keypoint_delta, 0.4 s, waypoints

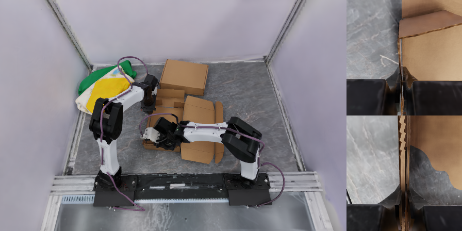R -76 941 330, -50 87 4, 10 2 100, 7. L -164 946 537, 2 97 25, 99 1 -10, 2. Camera 982, -3 88 48, 100 4 0

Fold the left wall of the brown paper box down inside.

R499505500502500508501499499 L500500500528500497472500503
